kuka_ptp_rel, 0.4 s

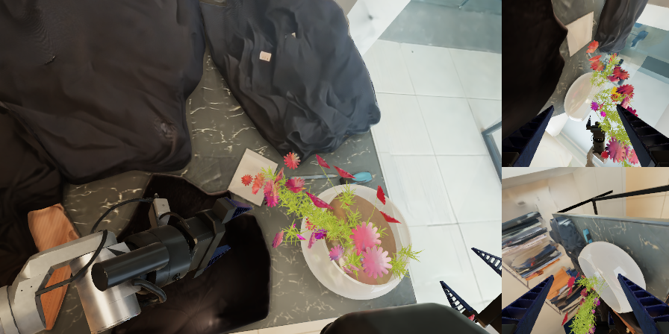R joints 51 -37 -60 -110 -129 66 -46, 195 -486 175, 85 21 -49, -53 25 -81, 103. L joints -39 74 -47 -138 62 26 -30, 316 -7 153, 35 -80 -48, 53 -26 81, 103. Camera 161 196 851, 35 -31 -88, -12 -95 29

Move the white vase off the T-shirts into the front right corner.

END
